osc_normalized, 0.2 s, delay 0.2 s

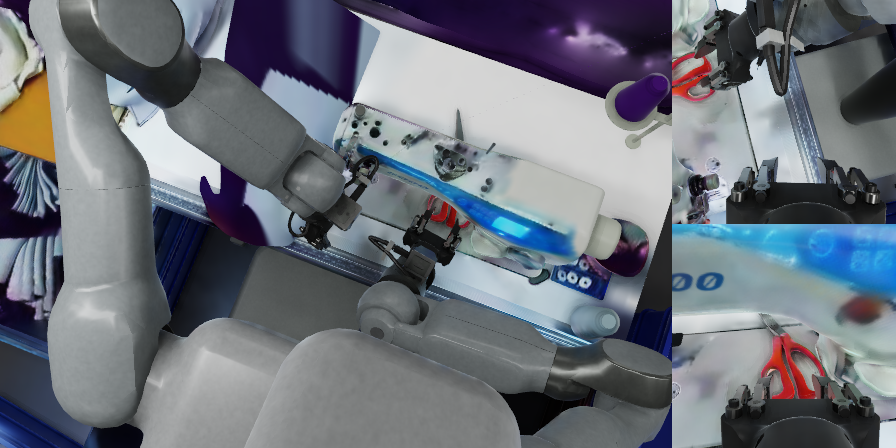R 389 -94 50, 72 -14 -68, -13 -99 6, 46. L 275 78 138, -5 -20 -98, -97 26 0, 47. Camera 110 12 1340, 15 6 -99, 37 -93 0

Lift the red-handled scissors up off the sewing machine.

[0.000, -0.004, 0.003, 0.000, 0.000, 0.000, -0.04, 0.000, 0.000, 0.000, 0.000, 0.000, 0.000, -0.07]
